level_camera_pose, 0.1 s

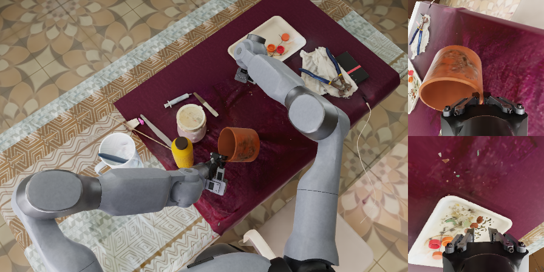R 167 1108 774, 6 82 57, -95 -12 27, 29. L 77 1103 350, 44 74 51, -18 62 -76, 8. Camera 1158, 0 93 37, 100 0 0
R542777443506582557405488527029 L519776338544574551482562424008

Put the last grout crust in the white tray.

R542776443506582557405488527029 L519773337543575551474564428000
